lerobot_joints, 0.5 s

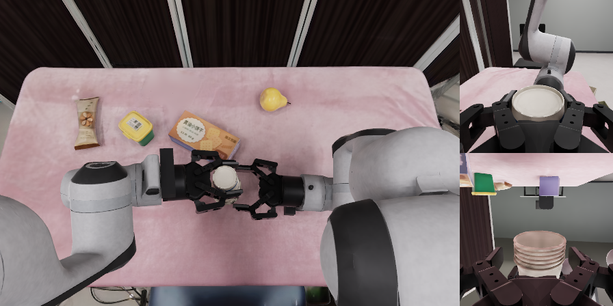R joints 20 30 -24 -142 95 77 -34, 399 -23 147, 5 100 4, -100 5 0, 85. L joints -27 0 20 -153 -99 108 108, 398 -17 223, 14 -97 -21, -99 -14 0, 54. Camera 212 -18 839, 37 2 -93, 2 -100 -1
{"right_j1.pos": 20.5, "right_j2.pos": 30.1, "right_j3.pos": -23.9, "right_j4.pos": -141.9, "right_j5.pos": 94.6, "right_j6.pos": 76.8, "right_j7.pos": -34.4, "right_grip.pos": 100, "left_j1.pos": -27.2, "left_j2.pos": 0.1, "left_j3.pos": 19.8, "left_j4.pos": -153.5, "left_j5.pos": -98.9, "left_j6.pos": 107.6, "left_j7.pos": 108.2, "left_grip.pos": 64}

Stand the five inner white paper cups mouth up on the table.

{"right_j1.pos": 23.5, "right_j2.pos": 28.7, "right_j3.pos": -21.2, "right_j4.pos": -142.8, "right_j5.pos": 99.0, "right_j6.pos": 80.7, "right_j7.pos": -33.5, "right_grip.pos": 100, "left_j1.pos": -27.2, "left_j2.pos": 0.1, "left_j3.pos": 19.7, "left_j4.pos": -153.5, "left_j5.pos": -98.9, "left_j6.pos": 107.6, "left_j7.pos": 108.2, "left_grip.pos": 64}
